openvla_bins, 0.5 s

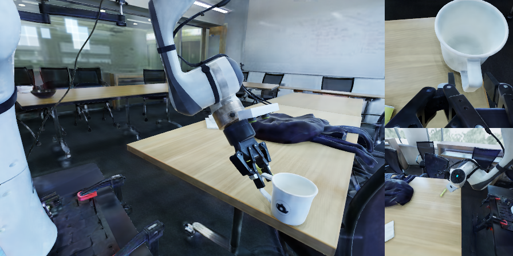R 187 136 513, 42 88 -22, -74 19 -65, 45. Camera 345, 3 -95 -31

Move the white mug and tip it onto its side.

129 128 128 128 128 128 7
